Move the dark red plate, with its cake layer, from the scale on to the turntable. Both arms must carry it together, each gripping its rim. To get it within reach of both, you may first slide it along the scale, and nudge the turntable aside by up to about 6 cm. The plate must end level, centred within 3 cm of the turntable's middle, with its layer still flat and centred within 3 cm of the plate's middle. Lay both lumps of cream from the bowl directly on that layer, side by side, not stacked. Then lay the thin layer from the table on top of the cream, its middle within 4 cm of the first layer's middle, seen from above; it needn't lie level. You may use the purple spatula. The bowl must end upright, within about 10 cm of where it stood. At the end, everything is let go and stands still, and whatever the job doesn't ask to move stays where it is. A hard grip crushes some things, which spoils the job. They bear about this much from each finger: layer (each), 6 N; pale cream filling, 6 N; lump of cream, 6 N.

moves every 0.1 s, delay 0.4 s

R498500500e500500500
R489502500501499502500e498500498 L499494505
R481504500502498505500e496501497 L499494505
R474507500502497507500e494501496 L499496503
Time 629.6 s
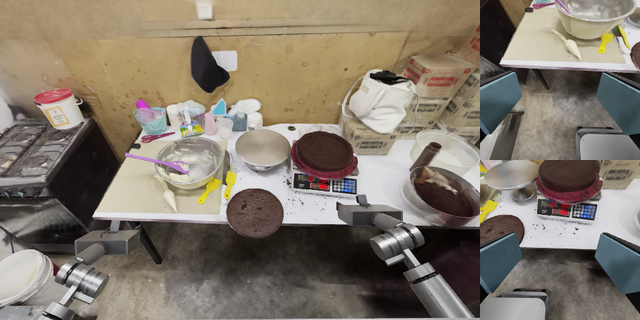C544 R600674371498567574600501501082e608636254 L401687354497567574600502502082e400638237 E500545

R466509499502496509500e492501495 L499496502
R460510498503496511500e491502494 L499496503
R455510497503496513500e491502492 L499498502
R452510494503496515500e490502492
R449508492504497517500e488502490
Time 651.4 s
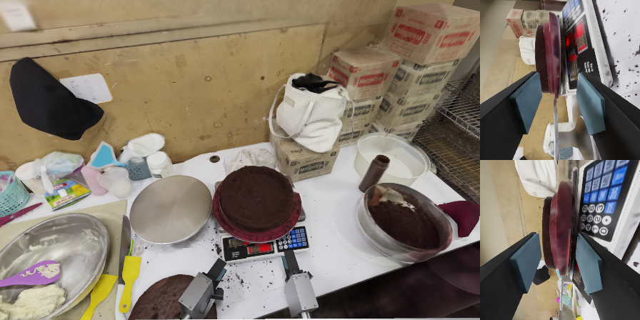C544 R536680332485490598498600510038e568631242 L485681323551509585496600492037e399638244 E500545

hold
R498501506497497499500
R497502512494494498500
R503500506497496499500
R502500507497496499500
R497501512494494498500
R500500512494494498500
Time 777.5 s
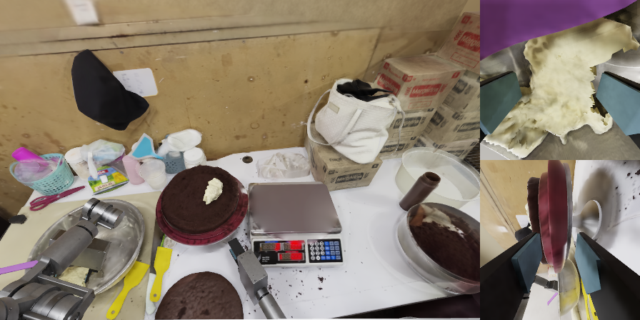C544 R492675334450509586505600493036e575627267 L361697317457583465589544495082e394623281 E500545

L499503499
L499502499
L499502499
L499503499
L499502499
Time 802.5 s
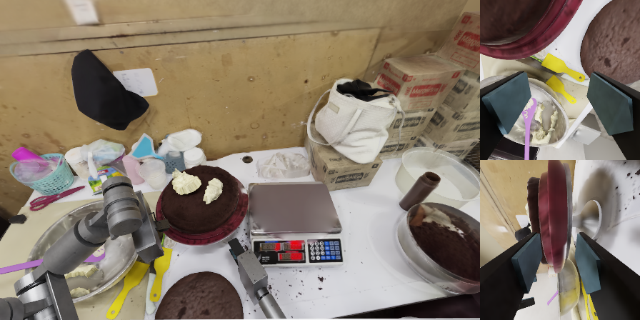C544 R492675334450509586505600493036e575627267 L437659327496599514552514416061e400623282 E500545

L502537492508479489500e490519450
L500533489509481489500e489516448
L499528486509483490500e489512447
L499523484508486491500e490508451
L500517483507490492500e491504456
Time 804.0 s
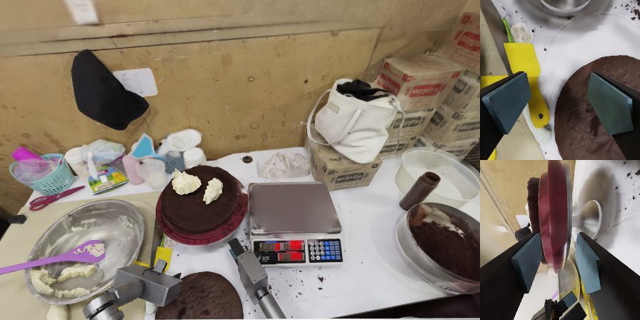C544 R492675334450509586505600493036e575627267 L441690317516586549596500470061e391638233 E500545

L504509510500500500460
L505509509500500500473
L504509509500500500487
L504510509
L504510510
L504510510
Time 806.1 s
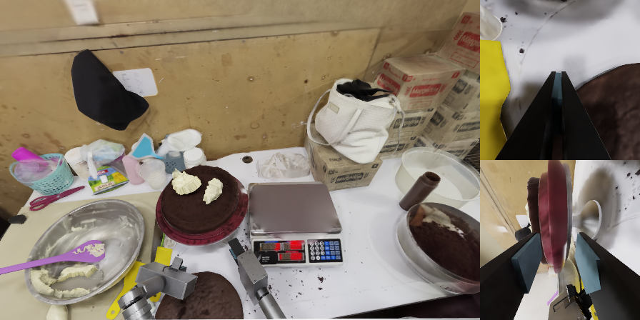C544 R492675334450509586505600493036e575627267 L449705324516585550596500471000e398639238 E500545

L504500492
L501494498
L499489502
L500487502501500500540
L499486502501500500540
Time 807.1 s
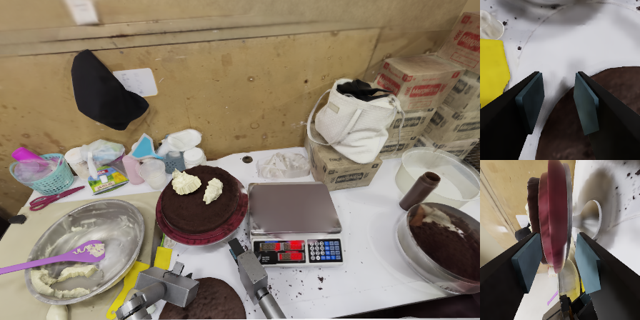C544 R492675334450509586505600493036e575627267 L451699319515585550596500471040e400639234 E500545

L500498501
hold
hold
L500501499e500500499
L501502498501500499500e498500495
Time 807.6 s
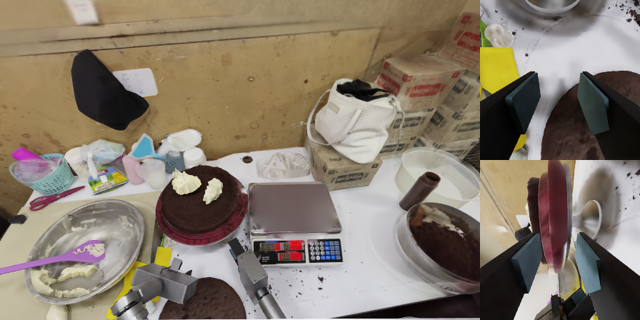C544 R492675334450509586505600493036e575627267 L451694320515585550596500471040e399639234 E500545

L500503497502500497500e495500491
L500505495503501496500e492499485
L499506492504501495500e490498481
L499506488505502494500e488497477
L499505485505503494500e486495474
L500504482505503493500e486494472
L502502478506504492500e484492470
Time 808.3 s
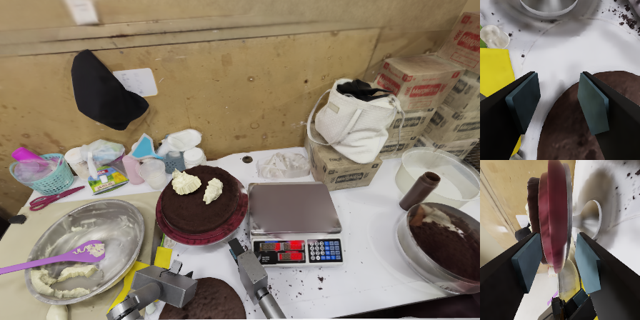C544 R492675334450509586505600493036e575627267 L452695318521581554595495469040e397638229 E500545

L502500473506506492500e483490469
L503497469505507492500e483487469
L505495465505507491500e483486469
L507492461505509491500e482484470
L507490457504510491500e482482471
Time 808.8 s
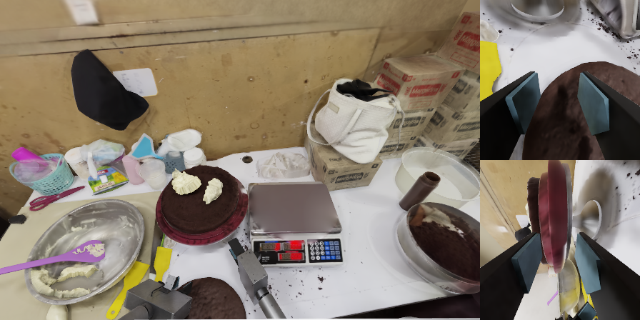C544 R492675334450509586505600493036e575627267 L454696309537570561591486461040e389634214 E500545

L508488455503510490500e483481473
L508486452502511490500e484480475
L508484451501511490500e485480477
L508482452501510490500e486480480
L507483454500510492500e489481482
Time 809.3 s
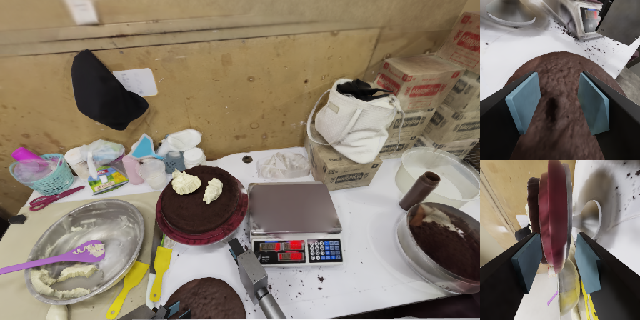C544 R492675334450509586505600493036e575627267 L458690288559555559579474445040e380626199 E500545

L506484457500509492500e490483485
L505486463500508493500e491485488
L503488469499507494500e492488491
L502490477499505496500e494491494
L501495487499503498500e497495496
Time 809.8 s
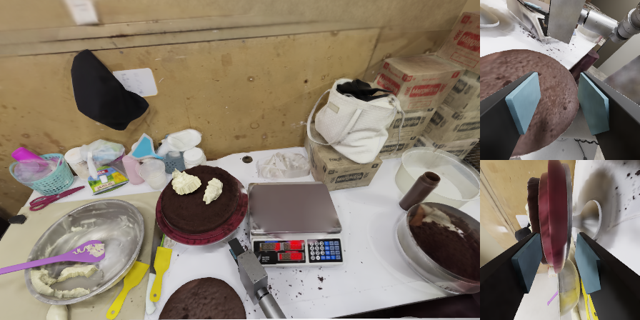C544 R492675334450509586505600493036e575627267 L463679264578540547561463430040e373616189 E500545

L500498495e499498499
hold
hold
hold
hold
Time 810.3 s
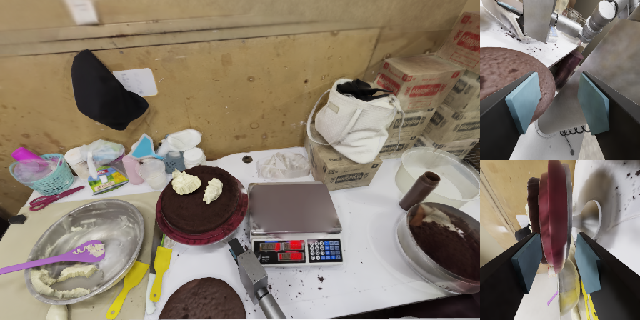C544 R491675334450509586505600493036e575627267 L464675254584536540553458426040e370612186 E500545

L501502499499500499500e501501499
L503505495497499497500e503503500
L505509491493499494500e505505501
L506512488489499491500e508508503
L507514488487497488500e510510505
L506515489485495486500e512512506
L504514491484494484500e514513507
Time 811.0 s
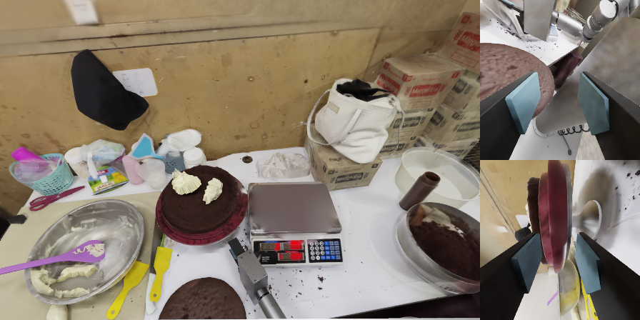C544 R491675334450509586505600493036e575627267 L465677251586534539551451430040e372613186 E500545

L501514495483492483500e515515509
L496515500483490483500e516515510
L491514505484488482500e518515511
L486513509484485482500e518515513
L481513513485484484500e517514513
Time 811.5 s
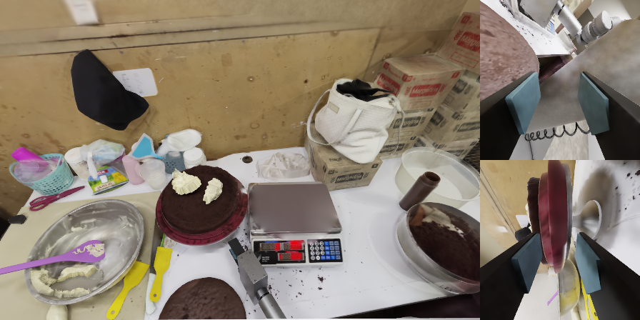C544 R491675334450509586505600493036e575627267 L468684246589520540539421453040e378618189 E500545

L477513514488484485500e518514514
L473513515490483487500e518513515
L471512514491483489500e516511513
L470509512493484491500e515510513
L472507510495486493500e514508512
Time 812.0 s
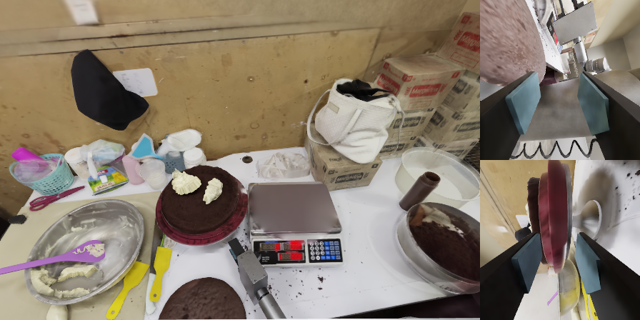C544 R492675334450509586505600493036e575627267 L459690250579505561517403485040e387626195 E500545

L474505508497487494500e513508512
L478504506498489496500e511507511
L486503504498493497500e507504507
L492501502499496498500e504502503
L497501501e501501501
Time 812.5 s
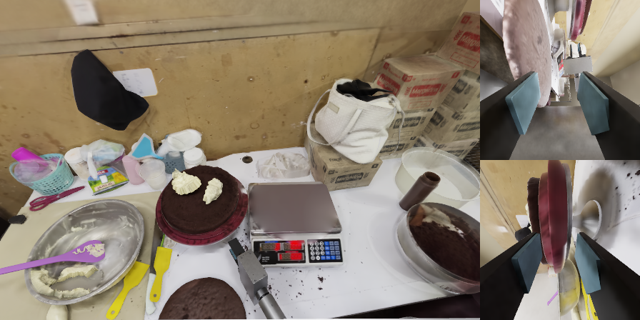C544 R492675334450509586505600493036e575627267 L442695256558501581503400499040e394631201 E500545

hold
hold
hold
hold
R499499500e500500500
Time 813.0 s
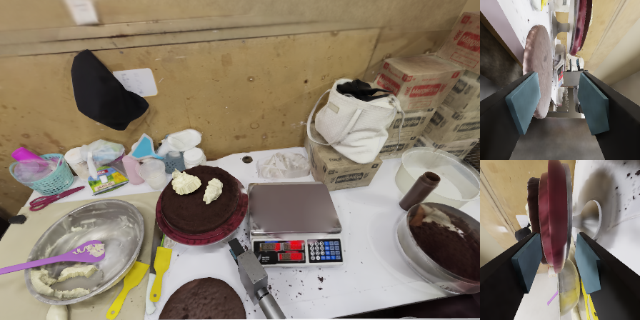C544 R492675334450509586505600493036e575627267 L438696257552501585500400501040e397632204 E500545

R500498500501500501500e501501498
R500495500502500503500e501502495
R500493498502500504500e502504492
R501492498502500504500e503505490
R502491497503500504500e502505488
R503490496504501504500e501505486
R505491495504501505500e501506483
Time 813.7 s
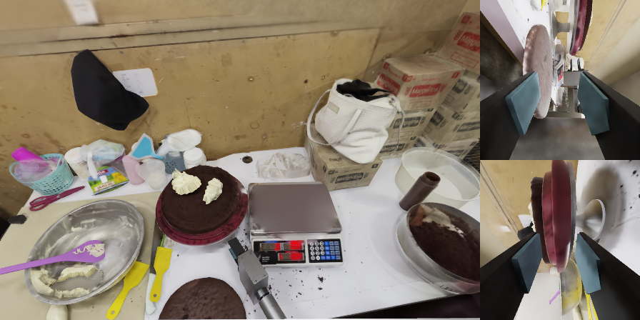C544 R491672334449505586502600496036e575628265 L438696257552501585500400501040e397632205 E500545

R506492493504500505500e503506481
R508493491504501504500e503506479
R509494490504501503500e503506477
R510497487504500502500e504506476
R511500484504499502500e504505475
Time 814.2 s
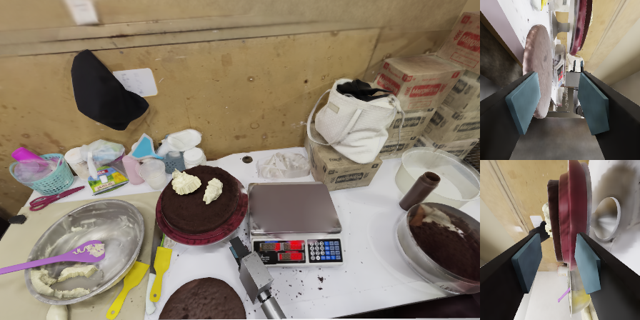C544 R493667332450494586493600503036e576631257 L438696257552501585500400501040e397632205 E500545

R511503481503499501500e503504473
R511506478502499500500e504504472
R511508475502498499500e503502472
R510511472502497498500e503501471
R509514469500497498500e503500472
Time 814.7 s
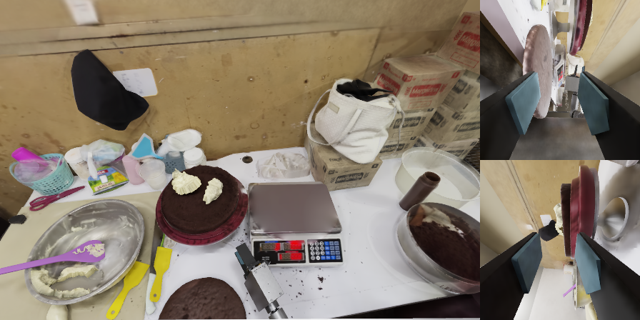C544 R498665324449484585489599512036e578633244 L438696257552501585500400501040e397632205 E500545

R507516466499496497500e503499472
R506517463499495497500e503498472
R505519462498495497500e502497473
R503518461497494497500e502496473
R502518460496494497500e503495473
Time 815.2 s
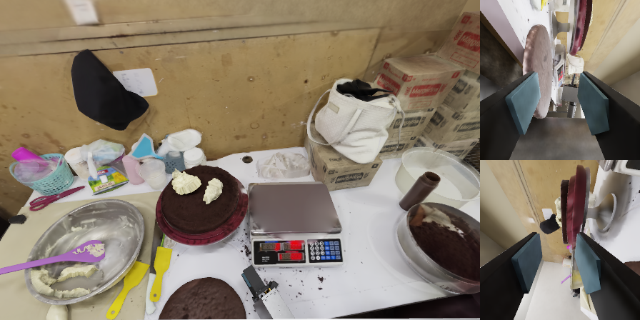C544 R503670309443483580491599514036e580634230 L438696257552501585500400501040e397632205 E500545

R502518460496494496500e503495476
R501516461496494497500e503495478
R501514464496495498500e502495481
R500513467496496498500e501495483
R500511471496496498500e501495485
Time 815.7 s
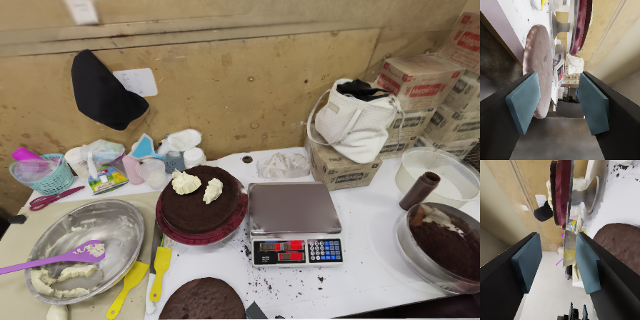C544 R504679287433491574496600509036e581632216 L438696257552501585500400501040e397632205 E500545

R500508476497496498500e502496487
R501506483498498499500e501497491
R501503491e500498495
R500501497e501499497
hold
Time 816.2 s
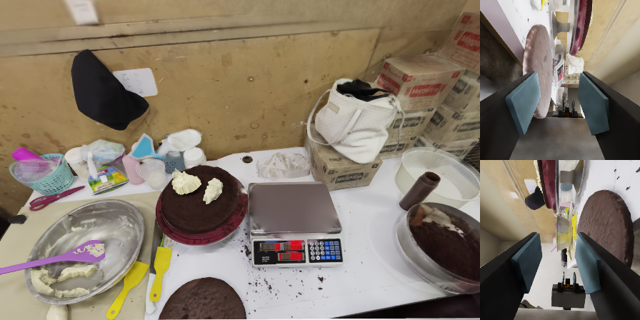C544 R504685271426499568500600502036e582630209 L438696257552501585500400501040e397632205 E500545

hold
hold
hold
R501505500500498500500 L500506500500503500500
R501510500499497500500 L500512501500506500500
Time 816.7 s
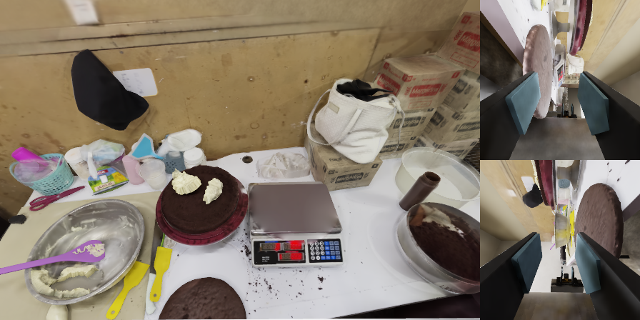C544 R504686269426499567500600501036e582630207 L438696257552501585500400501040e397633206 E500545

R501512500500496500500 L501514504500507500500e492512510
R501510500 L500512502500506500500e497511512
R501512500500497500504 L501510502500505500500
R501513499500496500500 L502510505500504500500
R502515499500496499500 L501510503500505500500
R501515500500496499500 L501510503500505500500
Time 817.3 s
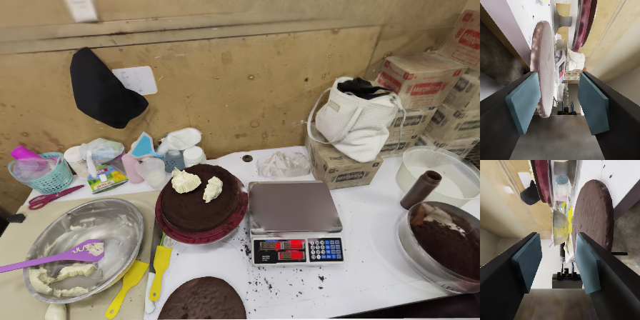C545 R507690267423500564500600500036e586633208 L441700256561501579500400502040e399637211 E500545

R501515500500496500500 L502511503500505501500
R501515500500496500500 L502511503500505501500
R500510501e504510508 L501507503501504500500e493508504
R499510501500497500500e494507515 L504504506e496505502
R496511500501495500500 L509502508
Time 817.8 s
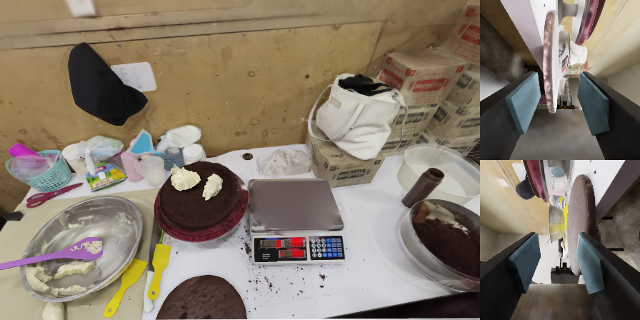C544 R506690266419500559501600500039e583630212 L440697259567502574500400502040e396634216 E500545

R495512504500496500500 L511502509
R493512504500496500500e490511514 L510501510e477499467
R496512503 L507501509e473499462
R498509500500498500500 L500499505
R496503503 L503500503
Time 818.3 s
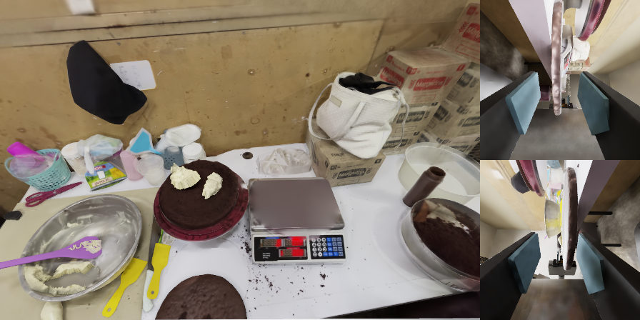C544 R505693266415501553501600500039e578631221 L444697263571500571500400500040e394634218 E500545

R492500504 L505500504
R492500505 L505500505
R493500505e494501512 L505500505
R493500504e494501514 L504500504
R494501504e497502514 L503500504
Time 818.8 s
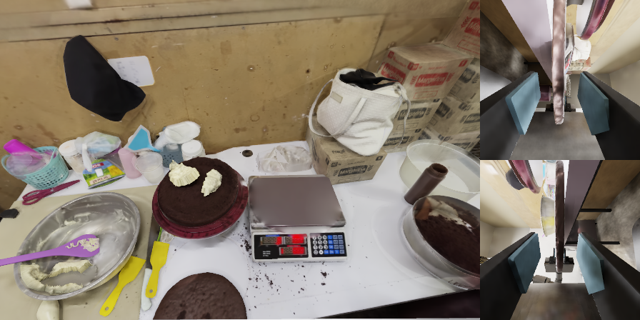C544 R502695268414501551501600500040e575632226 L446696266570501572501400501040e389632209 E500545

R495501504e500503514 L503501503
R496500507 L504500503
R496500503e503502508 L503500503
R497500503e504503509
R497500503e505503509
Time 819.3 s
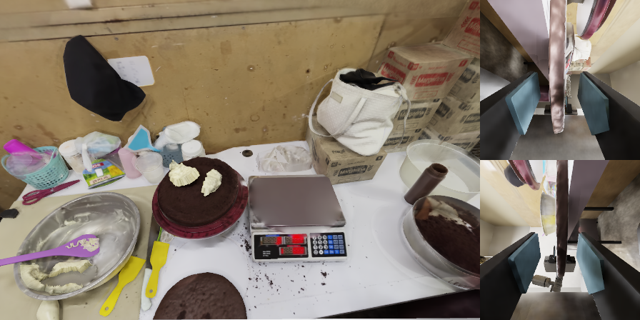C544 R499695271414501551500600499040e572632229 L448696268570501572500400501040e389633210 E500545

R497501502e506503509
R497501502e507504509
R497500502e507504509
R498500502e508504508
R498501502e508504508
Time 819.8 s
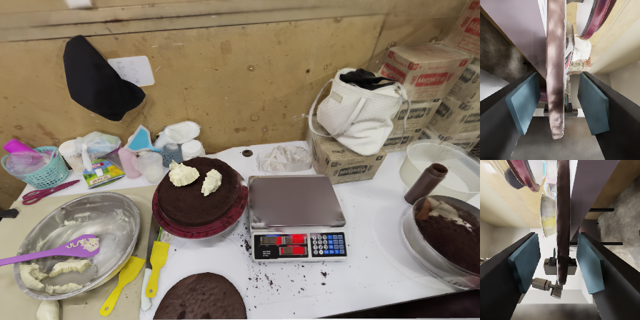C544 R497695272414501551500600499040e571632231 L448696268570501572500400501040e389633210 E500545

R498501502e509504509
R498501502e509504509
R498500502e509504508
R497500502e509504508
R497501502e510505508
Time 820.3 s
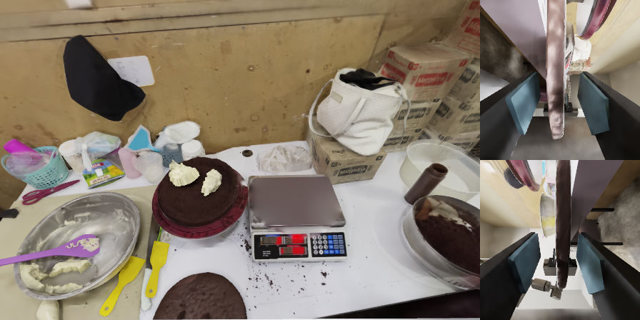C544 R496695272414501551500600499040e571632233 L448696268570501572500400501040e389633210 E500545

R498501502e511505508
R500499508
R499499502
Re505502502
Re505502502
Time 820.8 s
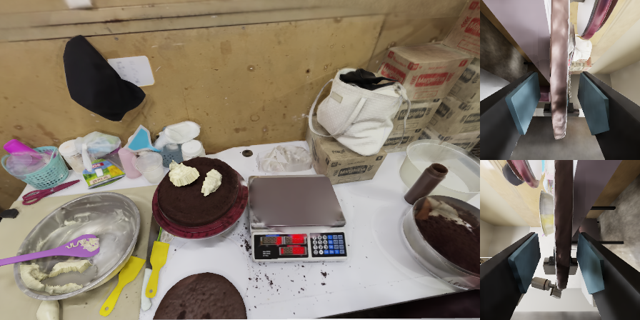C544 R495695273414501551500600499040e571633234 L448696268570501572501400501040e390633210 E500545

Re505502502
Re505502501
Re505502501
Re505502501
Re505502501
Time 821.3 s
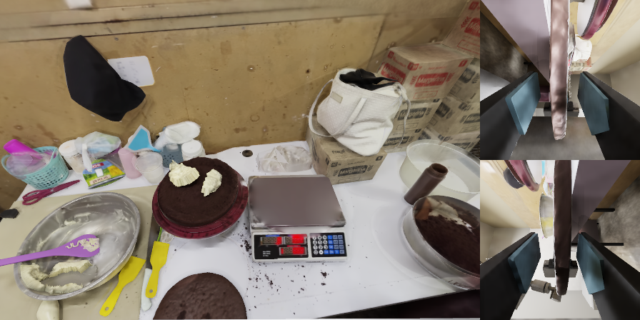C544 R494695273414500551500600499040e572633236 L449696268570501572501400501040e390633210 E500545

R500500500500500500477 L500500500500500500476
R500500500500500500477 L500500500500500500476
R500499500500500500489 L500499500500500500489
hold
hold
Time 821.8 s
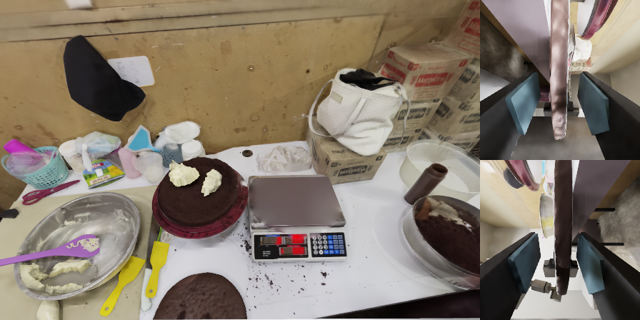C544 R494695273414500551500600500028e572634236 L448697268570501572501400501028e390633210 E500545

hold
hold
R500494500503500500500 L500494500503500500500
R500488500507500501500 L500488500506500500500
R500489499506500501500 L500489500506500501500
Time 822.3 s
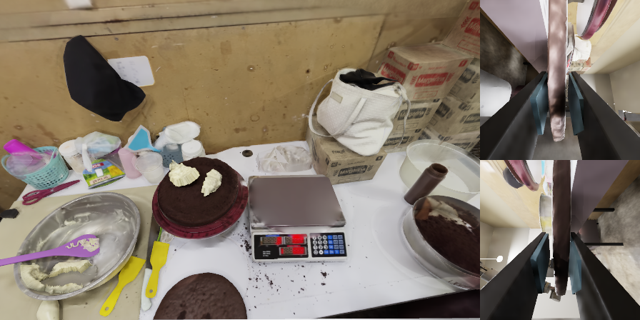C544 R494695273414501551501600500018e572633235 L449696269570501572500400501018e390633210 E500545

R500489500506500501500 L500488500506500501500
R500487500507500501500e503500487 L500486500507500501500
R500487500507500501500e503500487 L500486500508500501500
R501487501505501500500 L500486501505500500500
R500486502 L500486502
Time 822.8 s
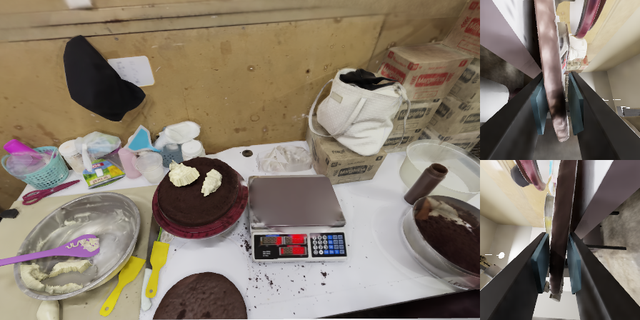C544 R494691274414495551499600508018e572633232 L449692269570495571501400492018e389633210 E500545

R500485500502500500500 L499486501501500501500
R500485501 L499486501
R499489501 L499489501501500500500
R499489501 L499489502
R499486502 L500487503
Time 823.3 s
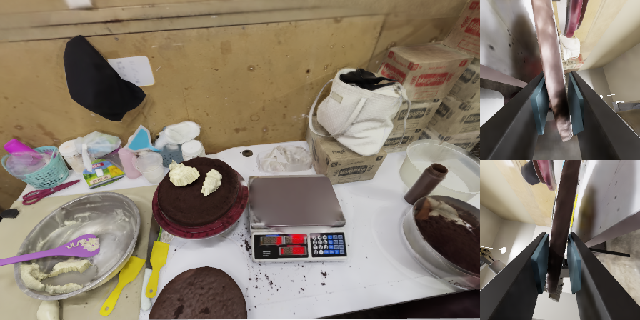C544 R494684274414490550498599516018e574632221 L449684270570491571503401485018e386631206 E500545

R499485502 L499486502
R499484502e509497488 L499486502
R499484503e510498489 L500486503
R498484500 L499485503
R499485502 L499486503
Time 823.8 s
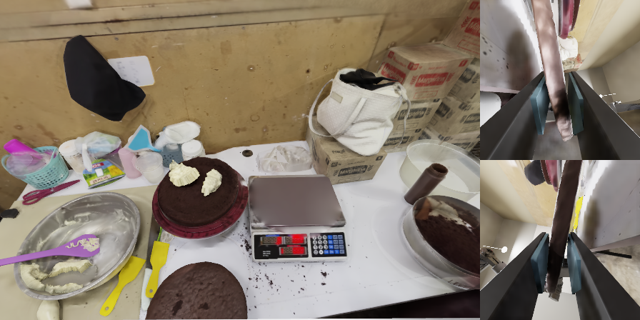C544 R494678276414490550499599516018e575631213 L449678271570490571503401484018e382627201 E500545

R499485502 L500487502
R498484502 L500486503
R498484502 L499485503
R499483503e511499495 L499485503
R498483503e513500496 L499486503
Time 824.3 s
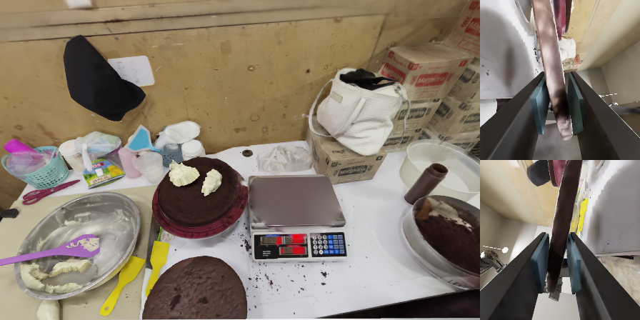C544 R494671277414491550499599517018e579629207 L449671273570490571503401484018e378623196 E500545

R498483500 L500486503
R498484501 L500486503
R498484502 L499486503
R498484503 L499486504
R498484503e509500499 L500486504
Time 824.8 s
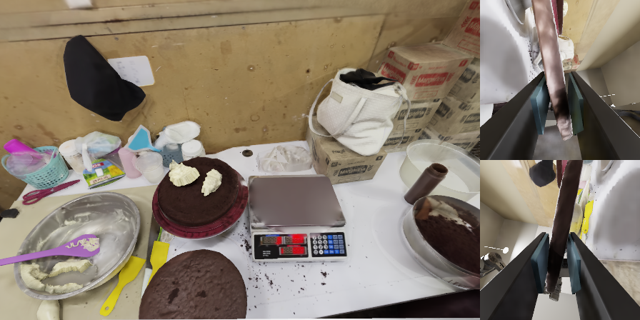C544 R494664279414491550499599517018e583628204 L448664275570490571503401484018e376620193 E500545

R498483503e511501500 L500486504
R498483502 L499486504
R498483502 L499486504
R498484503 L500486504
R498484503 L500486505
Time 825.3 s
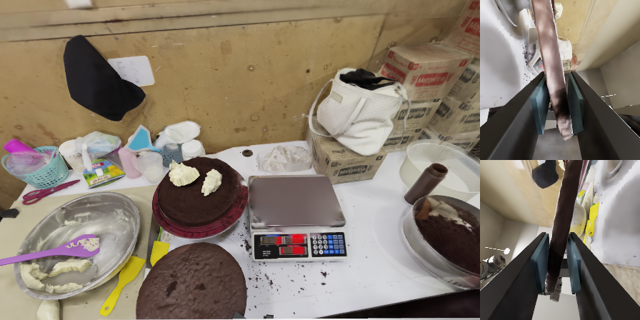C544 R494657281414491550500599517018e585628201 L448657277570490571503401484018e373617190 E500545

R497484503 L499486505
R497483504e508502503 L499486505
R498483504e510502504 L499486505
R498484502 L500486505
R498484503 L500486505
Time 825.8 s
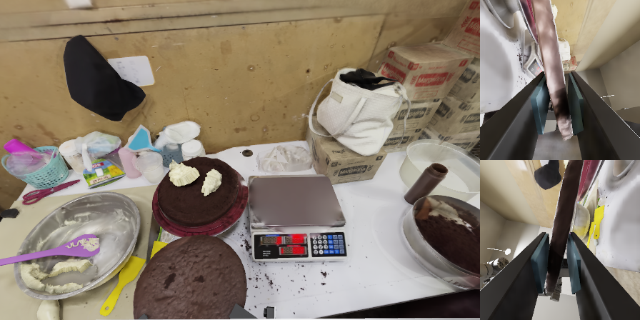C544 R494650284414491550499599517018e589628201 L448650280570490571503401484018e371614189 E500545

R497484503 L499487505
R497484503 L499487505
R497484504 L500487505
R498484504 L500486505
R498483503 L499486506
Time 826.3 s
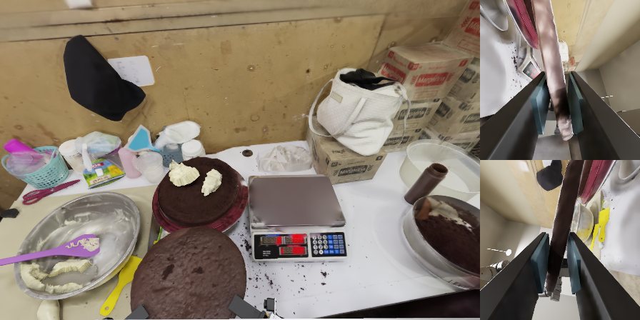C544 R494643287414491550499599517018e592628202 L448643282570490571502401484018e369612188 E500545

R497483503 L499486506
R497484503 L500486505
R497486502 L500488504e504499496
R497486502 L499488505e504499496
R497484503e508503510 L499487506
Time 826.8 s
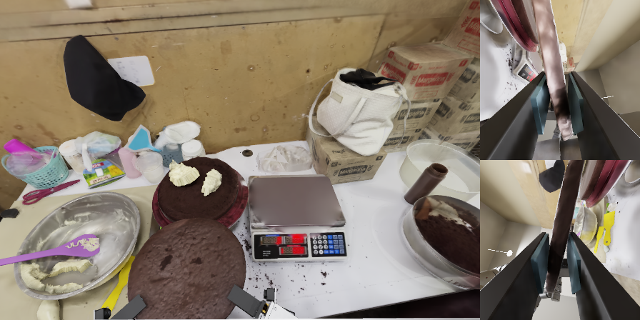C544 R494636290414491551500599517018e594629204 L447636285570490571502401484018e368611187 E500545

R498483503e508504510 L500486506
R498487501 L500490504
R497493499 L499496501
R497496497
R498497497
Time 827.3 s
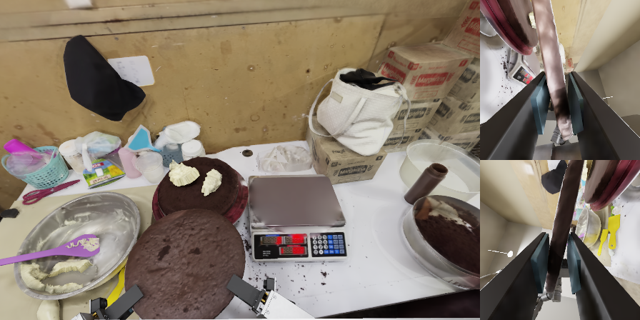C544 R493630293414491551500599517018e596630207 L447630288570490571503401484018e368610186 E500545

R498497497
R497497497
R497498497
R499498498
R499498499
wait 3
